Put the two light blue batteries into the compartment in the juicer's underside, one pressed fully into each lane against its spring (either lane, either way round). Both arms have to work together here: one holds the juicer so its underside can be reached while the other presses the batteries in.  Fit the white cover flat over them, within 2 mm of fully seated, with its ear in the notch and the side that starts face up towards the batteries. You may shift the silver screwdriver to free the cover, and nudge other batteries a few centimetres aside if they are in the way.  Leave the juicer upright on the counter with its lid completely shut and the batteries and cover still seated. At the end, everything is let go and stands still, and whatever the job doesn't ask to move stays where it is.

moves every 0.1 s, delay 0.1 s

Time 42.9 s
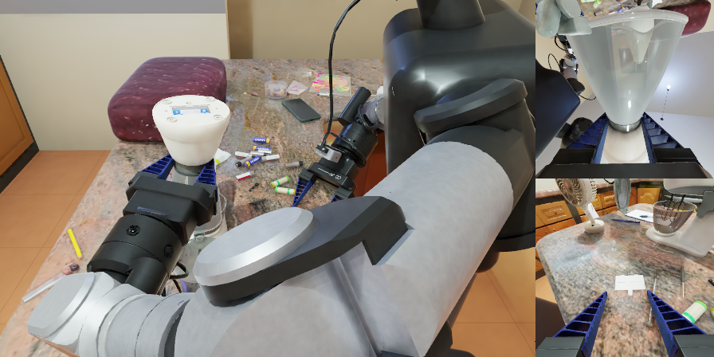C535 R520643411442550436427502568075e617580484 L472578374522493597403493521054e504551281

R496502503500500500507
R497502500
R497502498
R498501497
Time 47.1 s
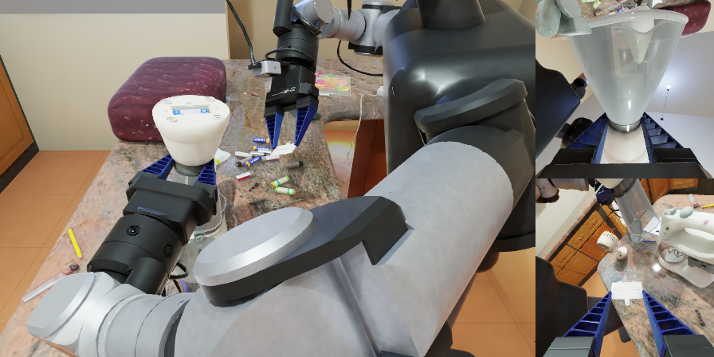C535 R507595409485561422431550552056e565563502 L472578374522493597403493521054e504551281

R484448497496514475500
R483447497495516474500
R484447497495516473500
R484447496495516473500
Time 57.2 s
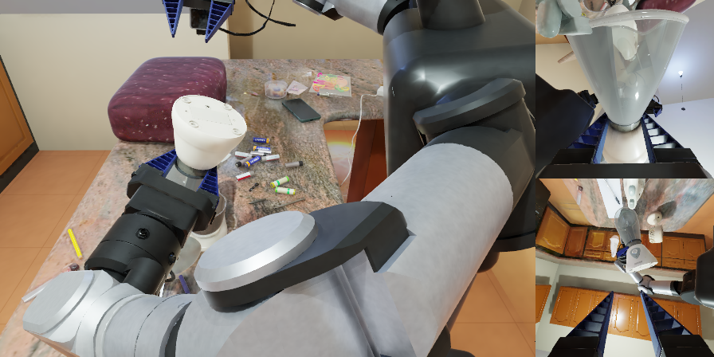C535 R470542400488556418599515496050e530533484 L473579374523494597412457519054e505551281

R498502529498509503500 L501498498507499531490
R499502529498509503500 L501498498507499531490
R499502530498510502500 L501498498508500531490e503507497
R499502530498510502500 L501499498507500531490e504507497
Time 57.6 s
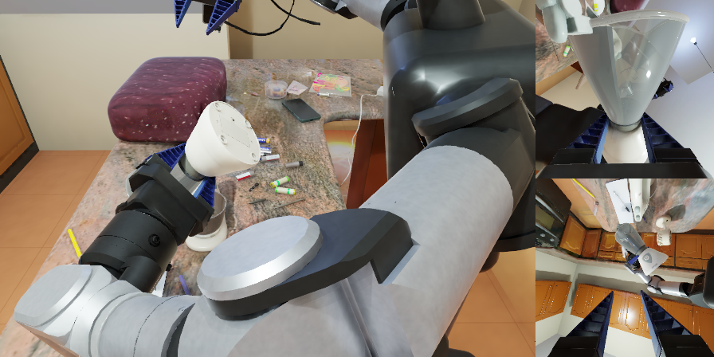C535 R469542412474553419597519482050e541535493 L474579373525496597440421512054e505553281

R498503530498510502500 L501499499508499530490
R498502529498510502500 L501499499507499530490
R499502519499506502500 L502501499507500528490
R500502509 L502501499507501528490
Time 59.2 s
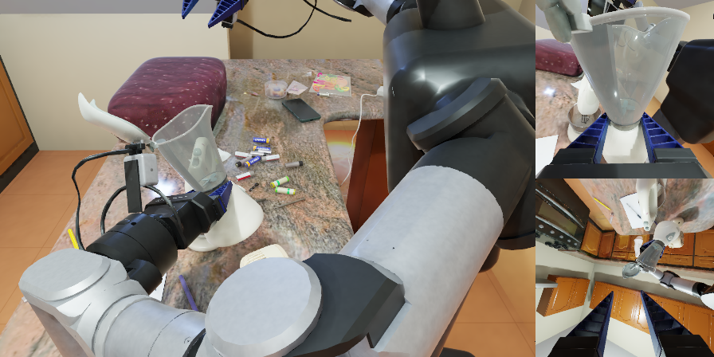C535 R468542425461549422592522467050e553535499 L480593374540507591586464465054e504564283

L502523504506504521490
L502527504506504521490
L502534503504503514490
L501539503503501508490
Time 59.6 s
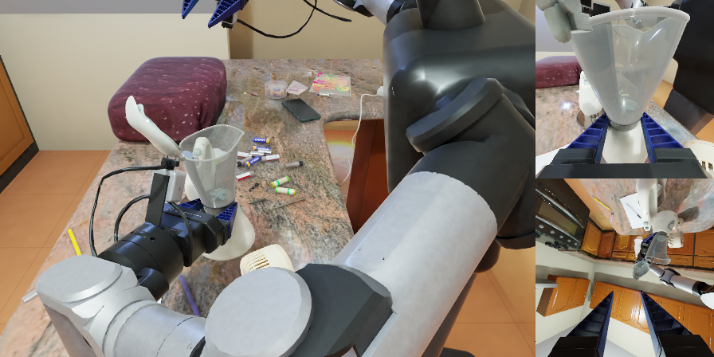C535 R468542425461549422592522467050e553535499 L481604376543512589590494457054e504569286

L502542503501500503490
L502543502
L501528501
L499514500
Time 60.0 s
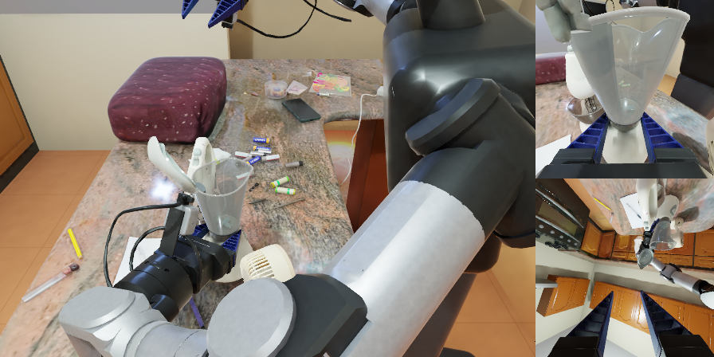C535 R468542425461549422592522467050e553535499 L482620377543513589590499457054e504577291

L498506500
L500506501e496499505
L500503500e496497503
hold
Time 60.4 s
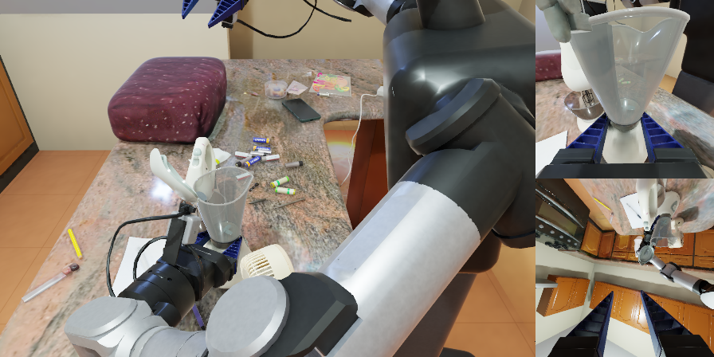C535 R468542425461549422592522467050e553535499 L482624377543513589590499457054e503579293

hold
hold
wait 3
L499500500501500500514
L499500499501500500512
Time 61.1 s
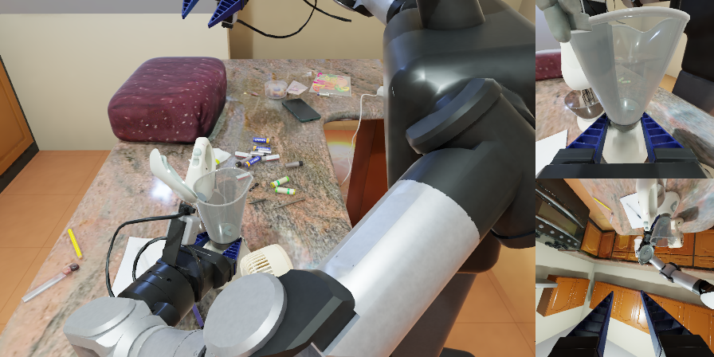C535 R468542425461549422592522468050e553535499 L482624377543513589590499457054e503578293

L495498489500500500511
L489497478
L484495473
L484493475499498501500
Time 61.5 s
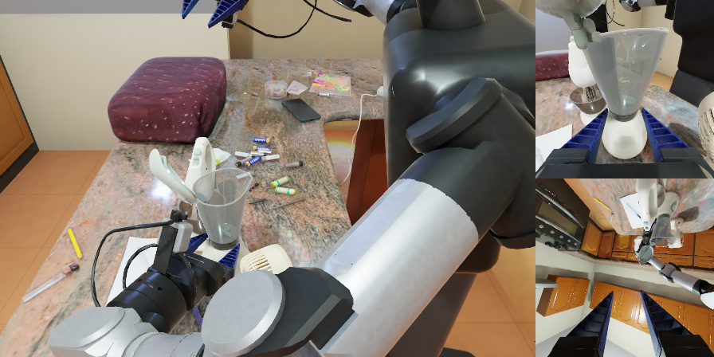C535 R468542425461549422592522468050e553535499 L479622371543512589590500457065e502577293

L481486474496497501494
L478478475496496500494
L477470479497495500489
L478469482496494500493
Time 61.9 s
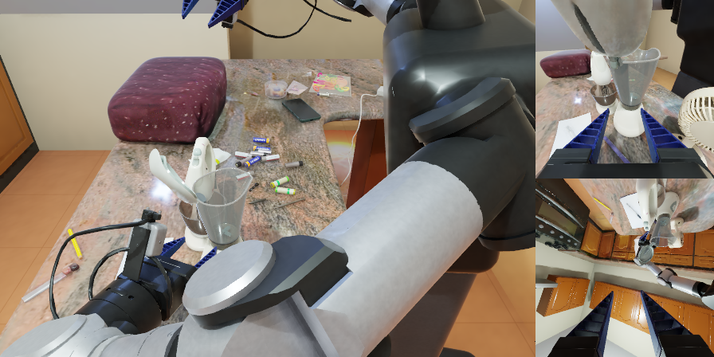C535 R468542425461549422592522468050e553535499 L471614362536517592593499464058e500566290

L479465489495492501479
L480462494495490502483
L484458503495489503467
L487458509493488503476
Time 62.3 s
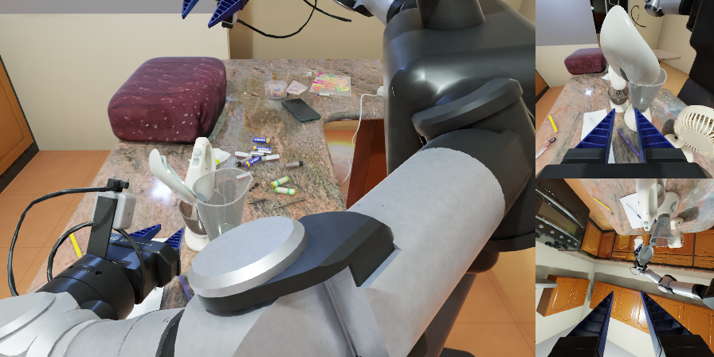C535 R468542425461549422592522468050e553535499 L462599358523524594597498477032e504553283

L497462512495492502481
L505469512497495501492
L511479511
L515482511
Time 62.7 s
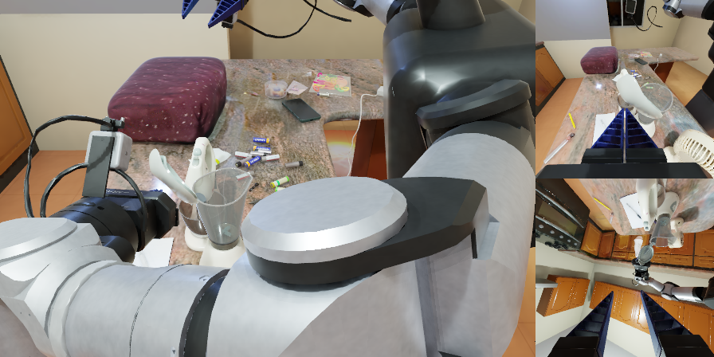C535 R468542425461549422592522468050e553535499 L460585362511531595599499489004e511541276

L518487512
L519489512
L520494513
L521496514
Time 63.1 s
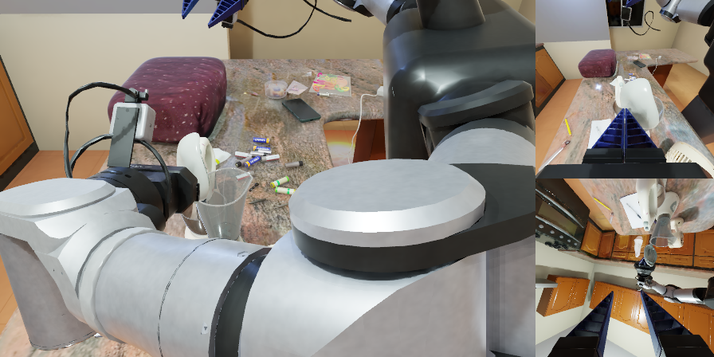C535 R468542425461549422592522468050e553535499 L467580367510531595599499489004e515536273

L518497511
L513496508
L498494498500500500512
L486492490500500500512
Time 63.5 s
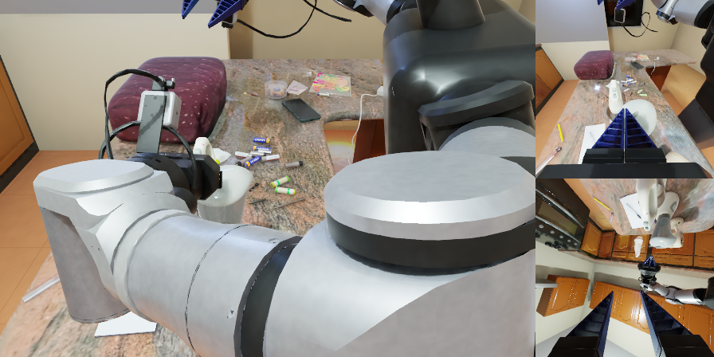C535 R468542425461549422592522468050e553535499 L473578370511531594599499489006e518534272

L474493483500500501530
L472494482500500501523
L473495484500499500513
L484497491
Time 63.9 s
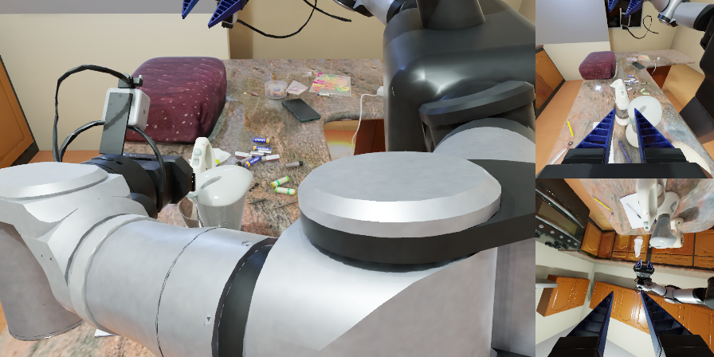C535 R468542425461549422592522468050e553535499 L465575364511531595599499488037e515536274

L487498492500500500523
L487498491500500500523
L486498491499499501513
L489498493
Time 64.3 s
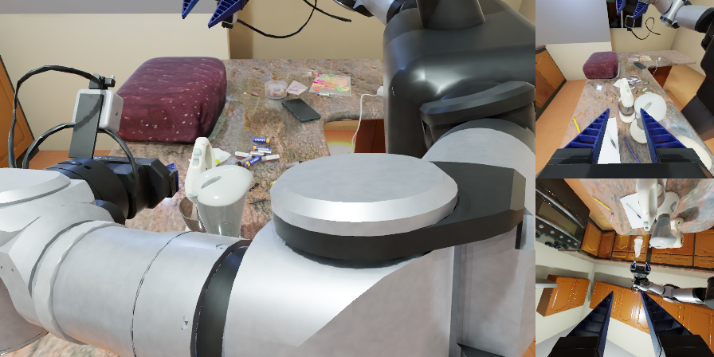C535 R468542425461549422592522468050e553535499 L459574361511531595599499489059e512537276

L492498495
L493499496
L493500496
L493500496
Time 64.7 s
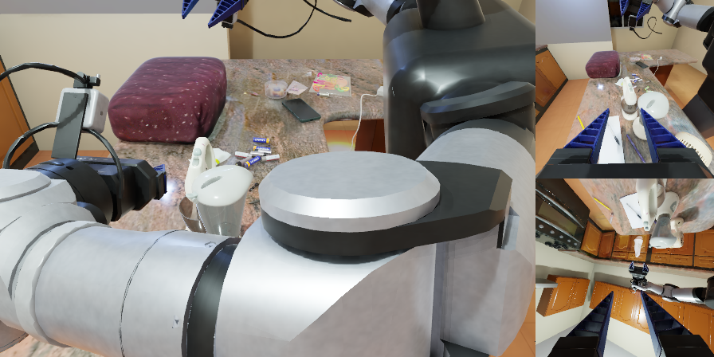C535 R468542425461549422592522468050e553535499 L456573359510531594599500489060e510537277

L493499495
L495499496
L497500498
hold
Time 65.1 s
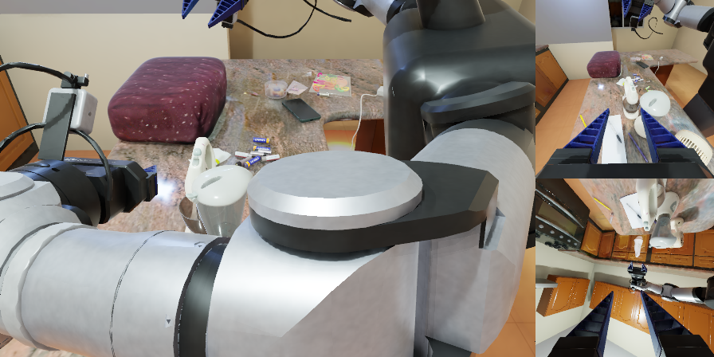C535 R468542425461549422592522468050e553535499 L454572357510531594599500489060e509538278

hold
hold
hold
hold
hold
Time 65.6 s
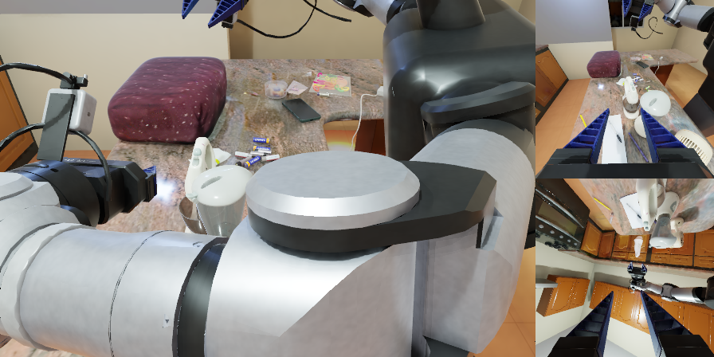C535 R468542425461549422592522468050e553535499 L454572357510531594599500489060e509538278

hold
hold
hold
hold
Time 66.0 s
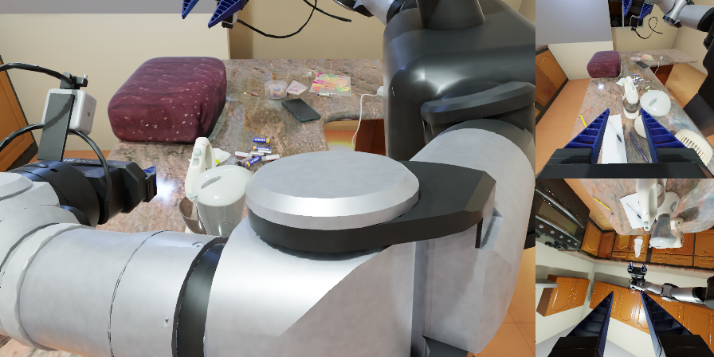C535 R468542425461549422592522468050e553535499 L454572357510531594599500489060e509538278

hold
hold
hold
hold
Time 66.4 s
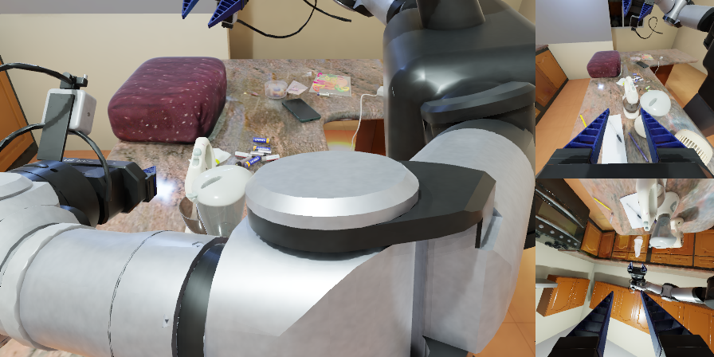C535 R468542425461549422592522468050e553535499 L454573357510531594599500489060e509538278

hold
hold
hold
hold
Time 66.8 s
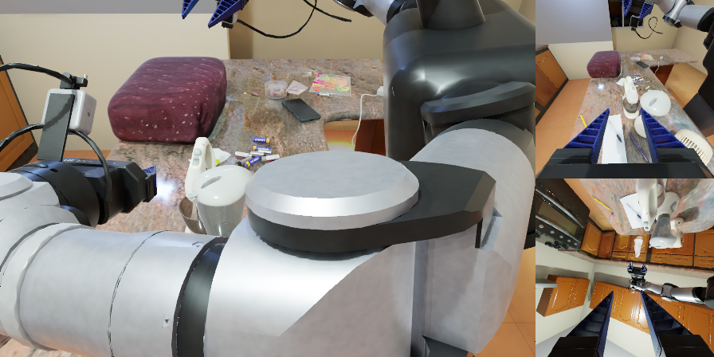C535 R468542425461549422592522468050e553535499 L454573357510531594599500489060e509538278

done
